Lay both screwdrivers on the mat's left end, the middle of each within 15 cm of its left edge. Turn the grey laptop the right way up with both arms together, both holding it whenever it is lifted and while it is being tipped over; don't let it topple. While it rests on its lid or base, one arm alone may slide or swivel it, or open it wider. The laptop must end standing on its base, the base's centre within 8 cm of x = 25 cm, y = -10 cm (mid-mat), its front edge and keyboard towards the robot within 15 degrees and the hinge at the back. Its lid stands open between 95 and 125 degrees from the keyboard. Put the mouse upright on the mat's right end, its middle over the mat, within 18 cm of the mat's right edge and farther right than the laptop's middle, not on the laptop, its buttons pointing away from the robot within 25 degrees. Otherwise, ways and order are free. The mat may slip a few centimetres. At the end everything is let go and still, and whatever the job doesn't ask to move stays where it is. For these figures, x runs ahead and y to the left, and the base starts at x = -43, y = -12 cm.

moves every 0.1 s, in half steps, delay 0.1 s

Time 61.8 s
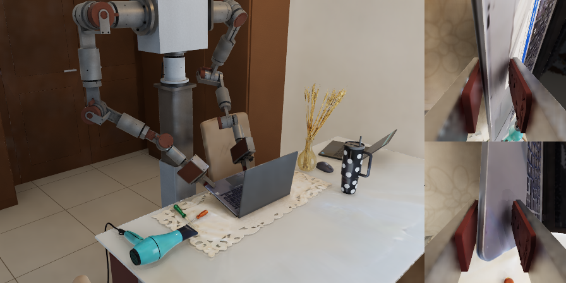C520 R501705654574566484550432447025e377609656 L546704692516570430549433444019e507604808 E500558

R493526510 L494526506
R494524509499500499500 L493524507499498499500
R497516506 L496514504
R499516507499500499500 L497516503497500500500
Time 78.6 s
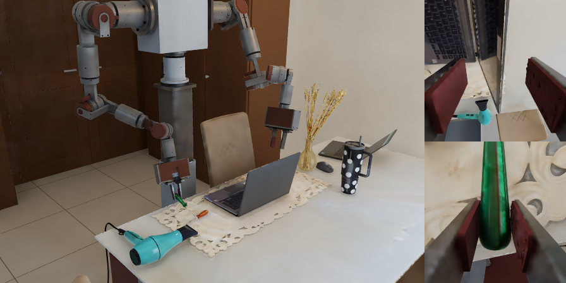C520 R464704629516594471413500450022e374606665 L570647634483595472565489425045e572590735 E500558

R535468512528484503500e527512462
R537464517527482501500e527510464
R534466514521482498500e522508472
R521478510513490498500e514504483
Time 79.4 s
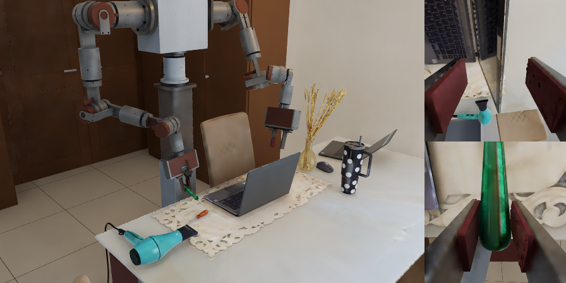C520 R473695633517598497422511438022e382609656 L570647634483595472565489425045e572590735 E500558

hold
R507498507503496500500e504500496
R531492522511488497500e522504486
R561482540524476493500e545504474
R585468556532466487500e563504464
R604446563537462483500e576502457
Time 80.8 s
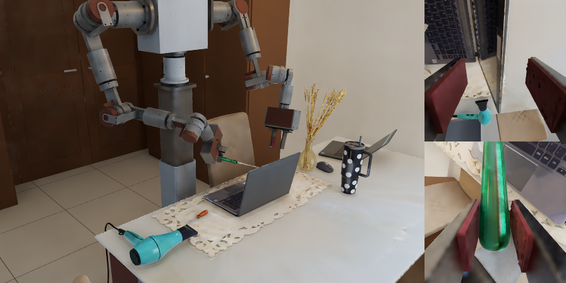C520 R510668657529578556476562425022e410608639 L570647634483595472565489425045e572590735 E500558

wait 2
L494502503500504500500e496504501
L476510507499510499500e480514509
L451522513494518497500e461528517
L428530519491528497500e442540525
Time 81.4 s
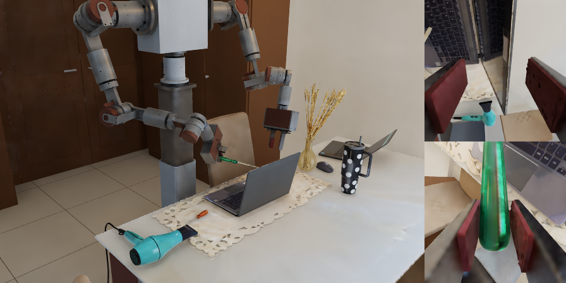C520 R510668657529578556476562426022e410608639 L567649636483595472561488422045e569593736 E500558

L413534526491534497500e425544530
L403534534489536497500e411546536
L400532536487536496500e403546545
L400528542487534496500e396540546
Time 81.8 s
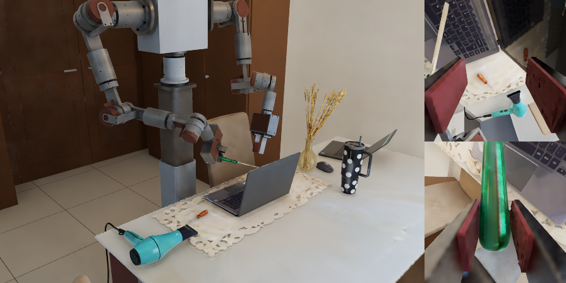C520 R510668657529578556476562426022e410608639 L548655641479593470536479409045e552602744 E500558

L406520545487532496500e393532549
L414516548490530496500e396524549
L426512545490526496500e403516545
L440508542490520496500e413510543
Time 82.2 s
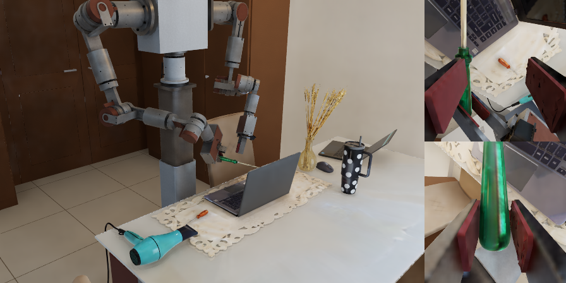C520 R510668657529578556476562426022e410608639 L529659650475591467512469406045e531608753 E500558

L452506537493516496500e427504538
L466504529494512497500e447500526
L482502519499506499500e469500514
L493500507e489500503
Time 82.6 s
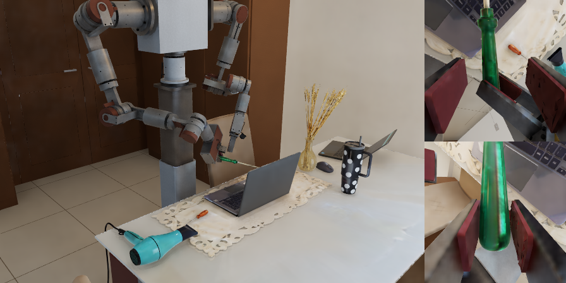C520 R510668657529578556476562426022e410608639 L521660657474590465500464407046e517610760 E500558

hold
hold
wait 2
L496512496
R501500501500500500506 L493522493
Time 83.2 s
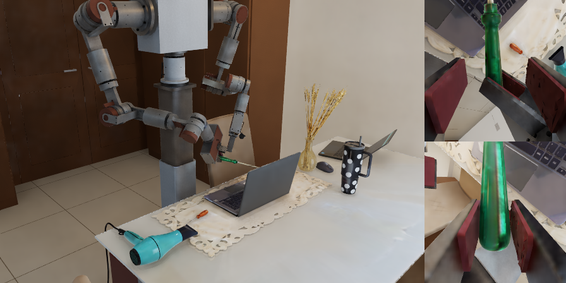C520 R510668657529578556476562426022e410608639 L520661658474590465500464407046e517610761 E500558

L493524493e545506514
L493526493e560508516
L496526496
L494526494
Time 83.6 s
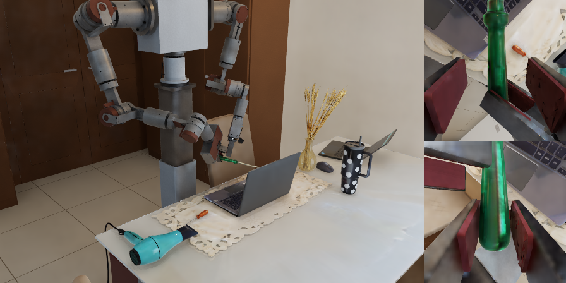C520 R510668657529578556476562426022e410608639 L519666657474590466500464407046e523610763 E500558

L493524493e530502504
L493520493e540502505
Re494502489 L500510497499502499495
Re494502489 L500502500499500499495
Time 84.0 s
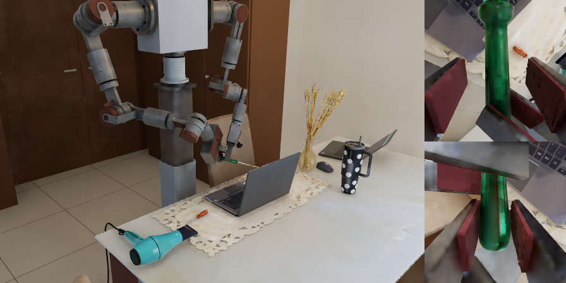C520 R511668657529577556477563426022e410608639 L517671655474590465500464407045e527611763 E500558

L500500500500500500491
L500500500500500500491
L500500500500500500491
L500500500500500500491
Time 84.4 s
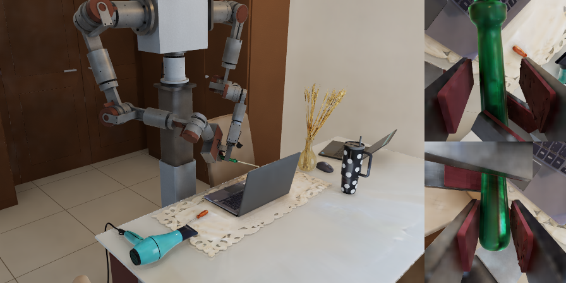C520 R511668658529577556477563426022e410608638 L517671655474590465500464407034e528611763 E500558

L500500500500500500491
L500500500500500500491
L500500500500500500491
L500500500500500500491
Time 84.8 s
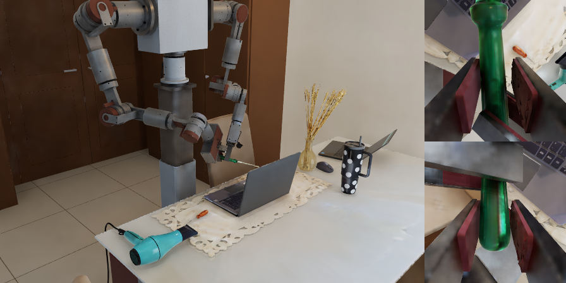C520 R510668657529577556477563426022e410608638 L517671655474590465500464407022e528611763 E500558

L500500500500500500491
L500500500500500500492
L500500500500500500495
L500500500500500500495
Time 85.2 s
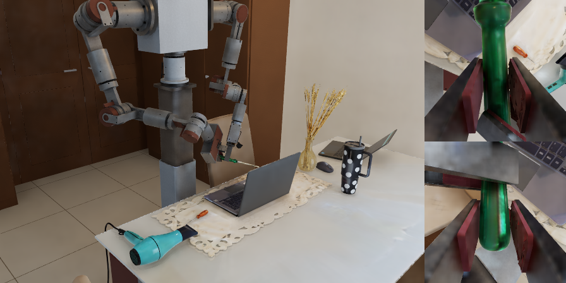C520 R510668657529577556477563426022e410608638 L517671655474590465500464407018e528611763 E500558

R500500500500500500516 L500500500500500500506
R499500499500500500516
R500500500500500500506
hold
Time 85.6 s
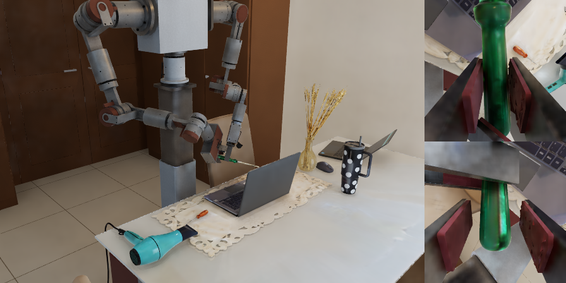C520 R510668657529577556477563426037e409608638 L517671655474590465500464407018e528611763 E500558

hold
hold
R496490493500500500522 L503494503
R493480487500500500522 L504486504
R491478486500500500506 L504484507
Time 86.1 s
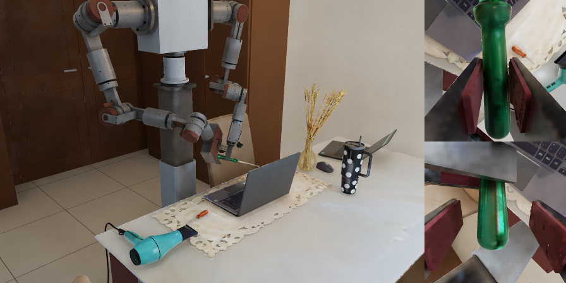C520 R510667657529577556477563426056e409608637 L518670655474590465500463407018e528611763 E500558

R491478486 L504486507e533500507
R493478485 L504486507e538500507
R493480485 L507484507
R493478485 L506484506
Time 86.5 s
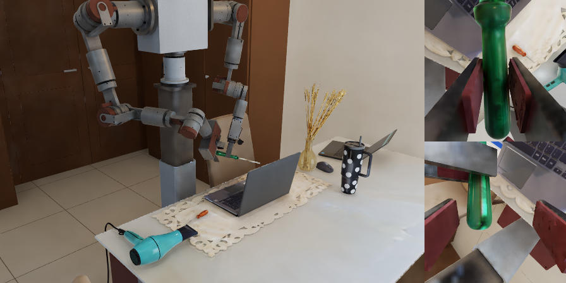C520 R508662654529577556477563426059e408608636 L518667657474590465500464407018e532611765 E500558

R493478485 L504486504
R496486490 L503490503
R499496496 Le517500503
Le517500503
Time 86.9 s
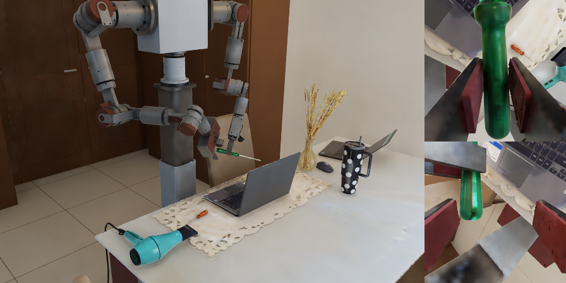C520 R507658651529577556477563426059e408608634 L519664657474590465500464407018e533611765 E500558

hold
hold
hold
L510516513501504499500e514500508
L541558543506516491500e544498529
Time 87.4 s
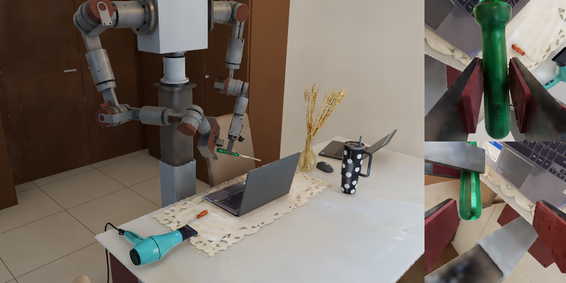C520 R507658651529577556477563426059e408608634 L519664658474590465499464407018e537610766 E500558

L589608587511528480500e584492551
L639640630517534474500e615480574
L684644666521538473500e634464583
L718626686524536473500e638446585
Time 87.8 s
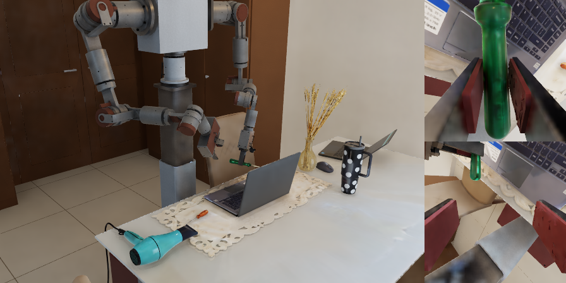C520 R507658651529577556477563426059e408608634 L540688679481596479473474407018e554607777 E500558

L733598694522530474500e630434579
L724560680520524477500e611430572
L688532651518518481500e584438554
L618510593511510489500e550460532
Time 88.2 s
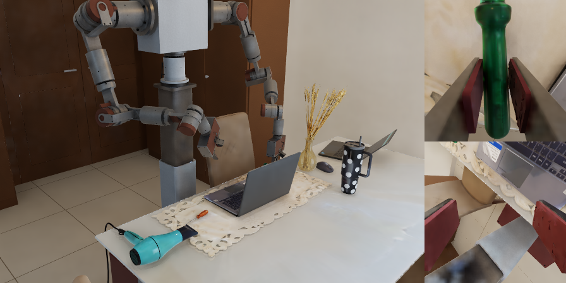C520 R507658651529577556477563426059e408608634 L588707719496600498449496414018e579595793 E500558

L544502535503502494500e519484515
L509500506
hold
hold
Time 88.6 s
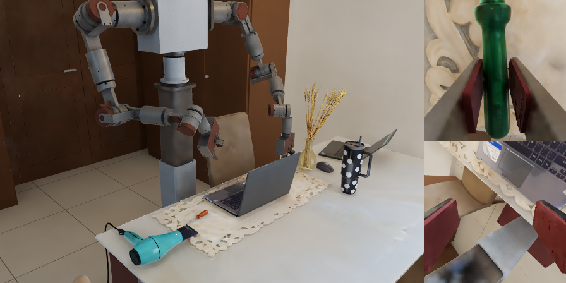C520 R507658651529577556477563426059e408608634 L598708726500600500448500415018e585591796 E500558

hold
R499506501496496499500e500500497
R497526500487486496500e500500489
R494552494477470495500e504498476
R487574485469456492500e508496463
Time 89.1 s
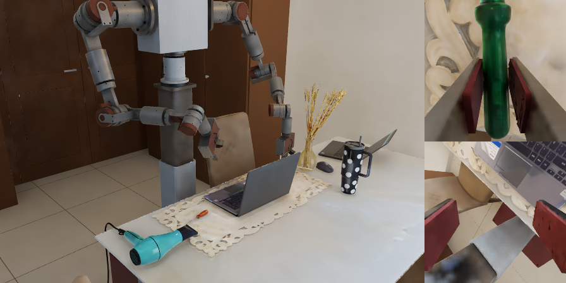C520 R507662651526580554485558420059e408608632 L598708726500600500448500415018e585591796 E500558

R481592471460448489500e505496455
R470606454456440491500e504494450
R461610431455434495500e508492446
R457608413455434498500e508490443
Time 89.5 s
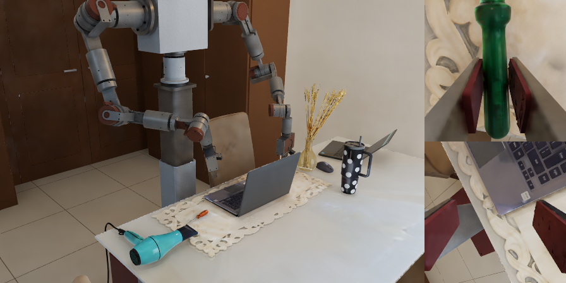C520 R501683644513592536526532409059e409607622 L598708726500600500448500415018e585591796 E500558

R452602400456436499500e505488443
R452586392460440503500e504488448
R456568399466448506500e505488458
R468544415476462505500e504490467
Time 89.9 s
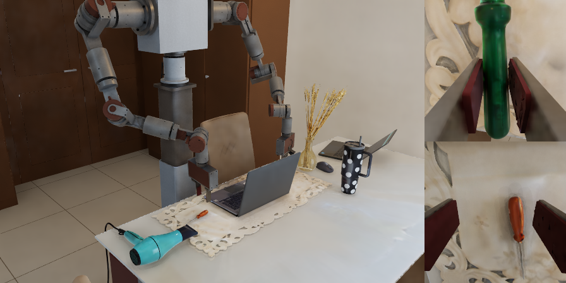C520 R490703623502600509567506426059e410605612 L598708726500600500448500415018e585591796 E500558

R481524448486478503500e500494480
R493508479496492501500e501498493
R499502496
R500500500
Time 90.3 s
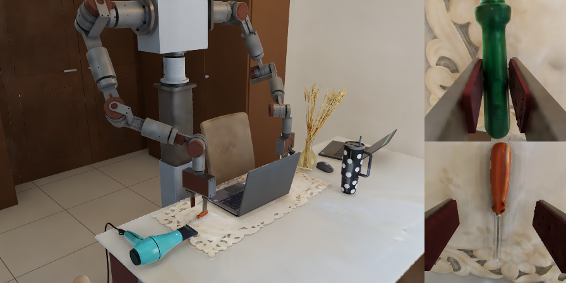C520 R486708613499600500577501436059e410604607 L598708726500600500448500415018e585591796 E500558

hold
hold
R501512499499500499494 L500512500500500500504
R501524499500502500494 L500522500
R503528500500502500488 L500524500
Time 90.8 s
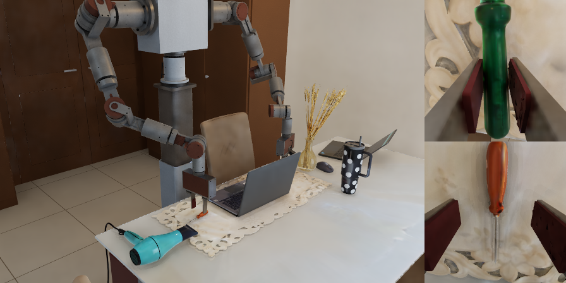C520 R486710612499600500576501435056e411604608 L598709726500600500448500415018e584591796 E500558

R506526500500500500488e512506531 L500524500
R504526501500500500493e513506532 L500526500
R504526501 L499526499
R501524501 L499522499
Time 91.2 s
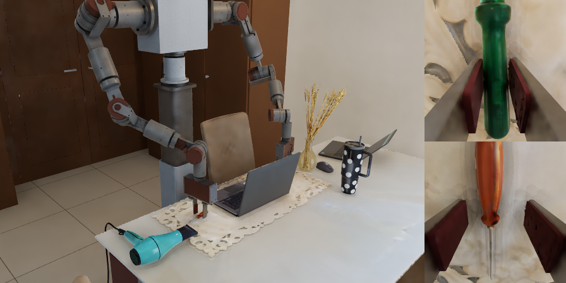C520 R488716611499600500576500435044e414604613 L598715726500600500448500415018e582593793 E500558

R501516501 L500514500
R500512500 L500512500
R500506500500500500494 L500506500500500500518
R504502499500500500494 L500500500500500500518
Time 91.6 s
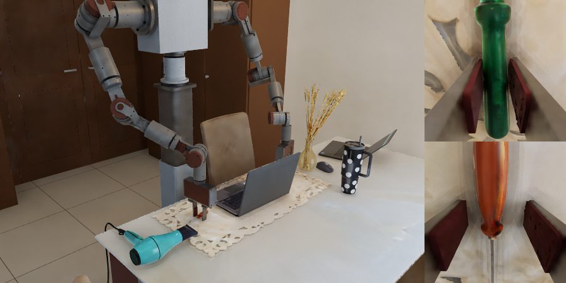C520 R487719612499600500576501435043e416604614 L598718726500600500448500415023e582594791 E500558

R503502500500500500488 L500500500500500500507
R503500500499500499488
R501502499499500499488
R500502497497500500488e504502510
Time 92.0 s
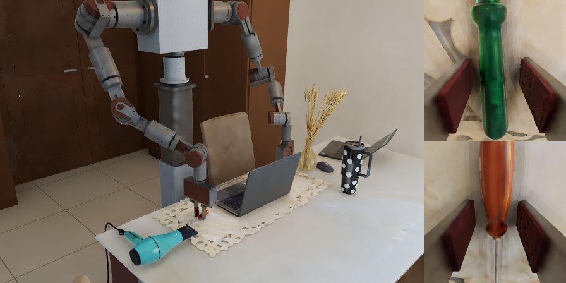C520 R488718612499600500576501435030e416604614 L598718726500600500448500415036e582594791 E500558

R500498500500500500488
R499500501500500500488
R500500500500500500489
R501500499500500500490
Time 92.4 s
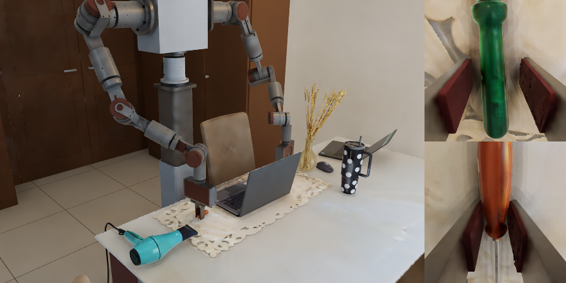C520 R488718612499600500576501435018e416604615 L598718726500600500448500415036e582594791 E500558

R501500501500500500491
R501500501500500500494
R500500500500500500504
L500488500
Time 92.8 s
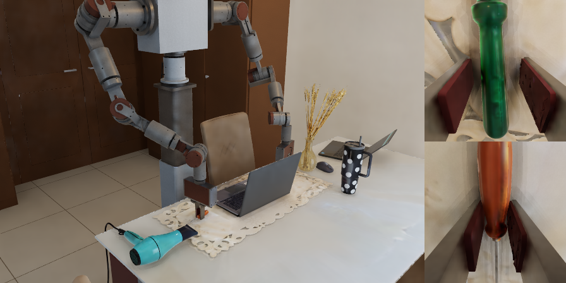C520 R488718612499600500576501435018e416604615 L598718726500600500448500415036e582594791 E500558

L500476500
L500474500
L501486501
R501488501 L501488501500500500511
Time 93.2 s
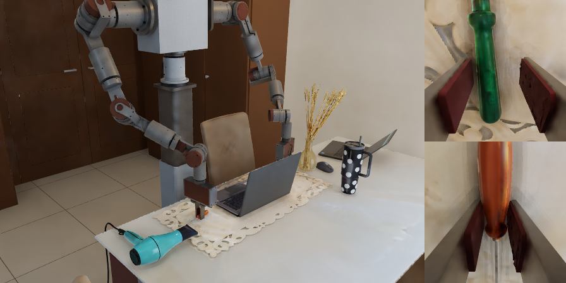C520 R488718612499600500576501435018e415604615 L598714724500600499447499415036e583593792 E500558

R503476503 L501484501500500500511
R504474504 L500484503
R503474503 L499484501
R503474503 L500484500
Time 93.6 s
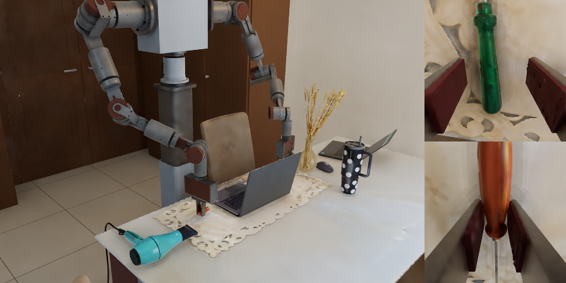C520 R489714612500600500576500435018e414604614 L598711724500600499447500415046e584592794 E500558

R503474503 L500482500
R503472503 L500482503
R503472503 L500484503
R501484501 L500490500
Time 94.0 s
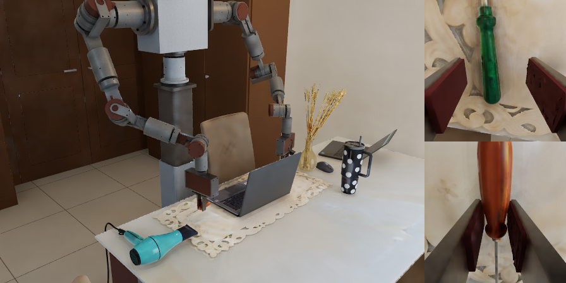C520 R490708613500600500576500435018e412604613 L598707724500600499447500415046e585590796 E500558

hold
hold
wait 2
R500498503504506501500e503500500
R506492511514526503500e511498503
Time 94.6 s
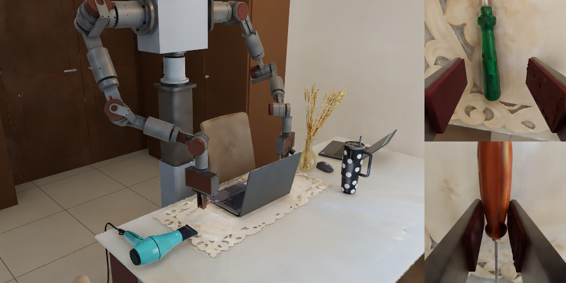C520 R490706613500600500575500434018e412604613 L598706724500600499447500415046e585590796 E500558

R513484524526550505500e521494507
R520472539537568511500e530492509
R535458556548580516500e540488511
R549440570558586518500e543486511
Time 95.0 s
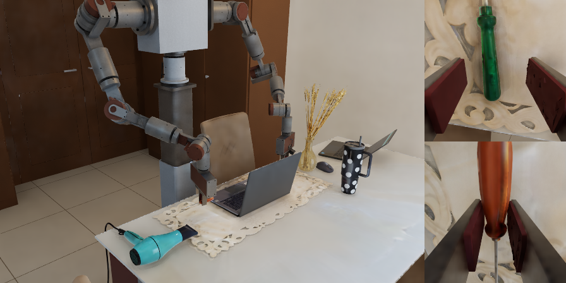C520 R492703620498597523540522411018e416603614 L598706724500600499447500415046e585590796 E500558

R561424578564586520500e538486512
R565412577567578523500e540484511
R567404568565566522500e535484509
R562408554558552518500e530486507
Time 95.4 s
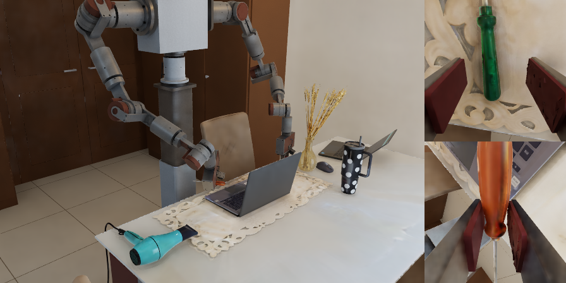C520 R505686635511576564478565427018e425600616 L598706725500600499447500415046e585590796 E500558

R550422537545538513500e523490505
R529454519528520508500e514492503
R510484507511506503500e507496498
R503496503
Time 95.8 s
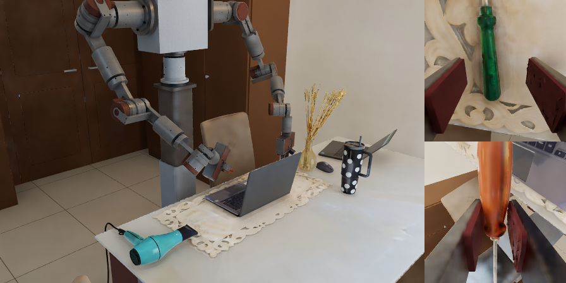C520 R513673642523556579456579457018e429598617 L598706725500600499447500415046e585590796 E500558

hold
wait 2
L461502462490498510500e490510490
L361492359467494532500e466532467
L256454246439488555500e435554440
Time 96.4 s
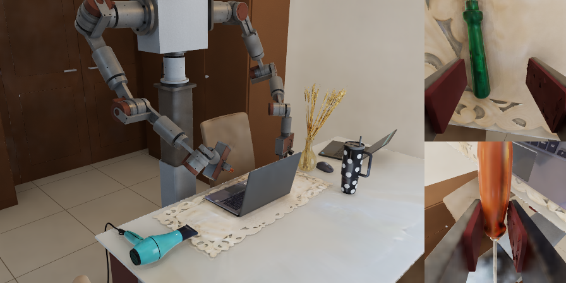C520 R514672642523556580456579457018e429598617 L591706717494600493449491415046e583592795 E500558

L335460328458492537500e456536460
L329416314455488543500e447536451
L268342236434478562500e421546429
L355388334460486539500e447528454
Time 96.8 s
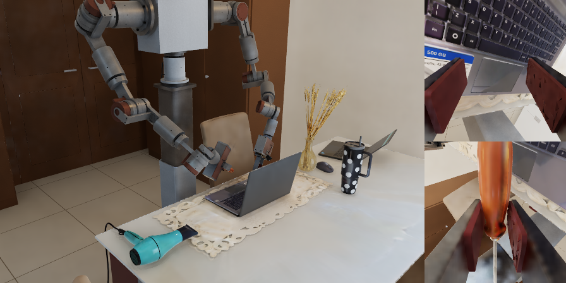C520 R514672642523556580456579457018e429598617 L547689670463580453470442424046e572600784 E500558

L404396381469488532500e458520462
L415394390469486532500e460516467
L457444447485494516500e477508483
L493492493
